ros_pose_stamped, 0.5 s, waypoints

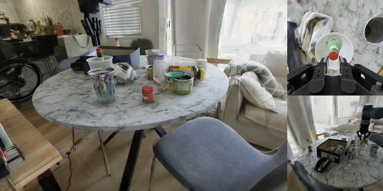R 472 -90 212, 0 0 -100, -86 -51 0, 23. Camera 100 -651 264, 68 58 -45, 62 -78 -6
pose: {position: {x: 0.4725, y: -0.0899, z: 0.2123}, orientation: {x: -0.868, y: 0.496, z: -0.001, w: 0.001}}
gripper: {position: 0.0226}

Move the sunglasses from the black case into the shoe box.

pose: {position: {x: 0.5550, y: 0.0759, z: 0.2145}, orientation: {x: -0.874, y: 0.485, z: -0.021, w: 0.015}}
gripper: {position: 0.0233}
